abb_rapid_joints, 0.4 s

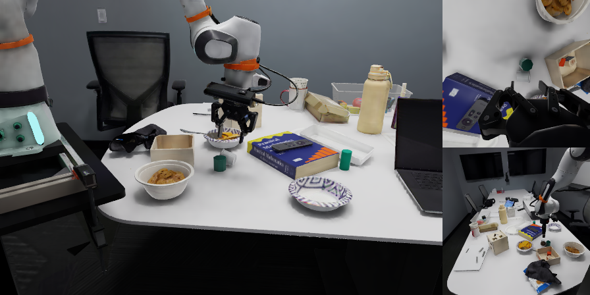R joints -23 35 3 -122 7 151 -57, 509 -167 92, -7 12 -99, -49 86 13, 68. Camera -61 -921 449, 54 75 -38, 82 -58 0
MoveAbsJ [-22.9,34.7,3.5,-121.8,7.1,151.0,-57.4], vmax, fine, tool0;
g_MoveTo 68.2;

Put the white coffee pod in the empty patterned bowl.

MoveAbsJ [-22.8,40.9,4.0,-118.1,5.6,153.1,-58.4], vmax, fine, tool0;
g_MoveTo 67.7;
